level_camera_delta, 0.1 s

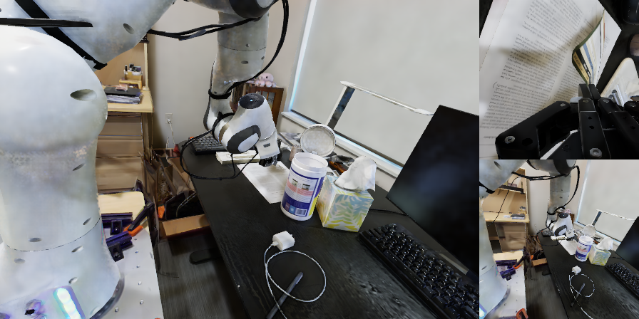R 186 386 825, 40 76 52, 46 -65 61, 4. Camera 472, 6 43 90, 99 -13 0

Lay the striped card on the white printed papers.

R497529486498500503497
